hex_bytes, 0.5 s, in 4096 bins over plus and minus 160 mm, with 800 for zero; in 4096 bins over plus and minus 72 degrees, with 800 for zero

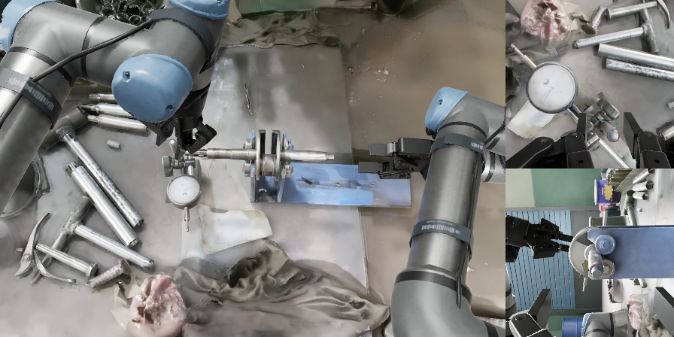R 208 855 300, -100 1 4, 1 100 0, 88. L -128 786 299, -23 93 -28, -80 -2 60, 35. Camera 1048, 1 95 31, 100 -1 0

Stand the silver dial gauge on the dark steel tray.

80080080080080080000077F84E8907EA83587798A
